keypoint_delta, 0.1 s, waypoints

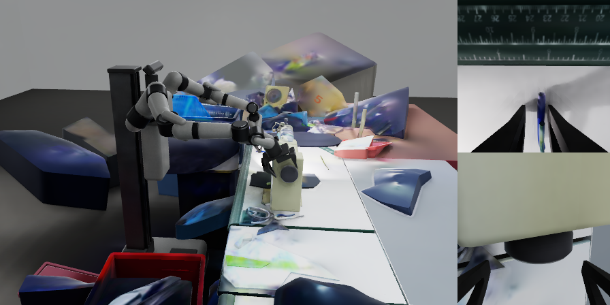R 214 585 1409, 48 85 20, 88 -47 -11, 85. L 176 775 2157, 18 98 -3, 11 1 99, 20. Camera 788, 0 34 94, 100 0 0

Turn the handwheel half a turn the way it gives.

R510512507494502502502498501 L500487499498501507497502498
